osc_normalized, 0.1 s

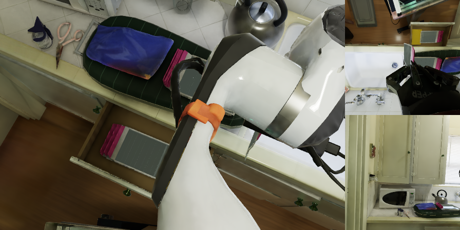R 388 -263 331, -3 0 -100, 30 95 -1, 4. Camera 171 -82 997, 28 3 -96, 12 -99 0

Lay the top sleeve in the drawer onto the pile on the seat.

[0.053, -0.061, -0.005, 0.000, 0.000, 0.000, 1.00]
